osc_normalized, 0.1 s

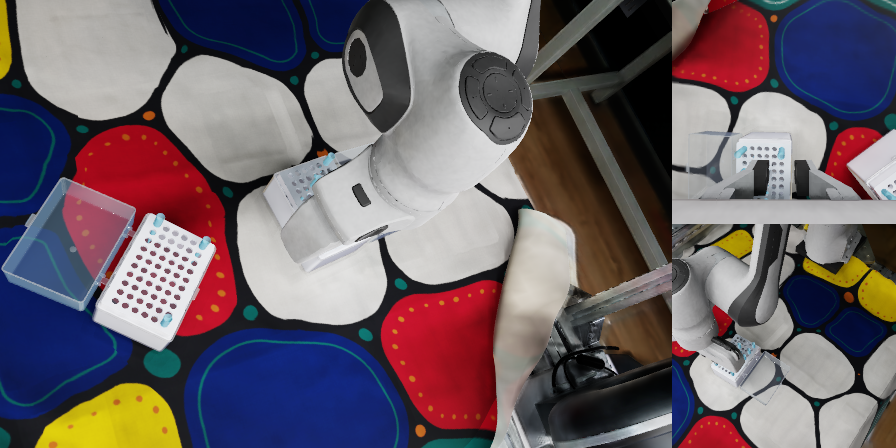R 560 22 118, -2 3 -100, 13 -99 -3, 22. Camera 731 -380 761, -23 50 -83, 39 83 40

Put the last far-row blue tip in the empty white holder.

[-0.001, 0.002, -0.019, 0.003, -0.005, 0.001, 0.45]
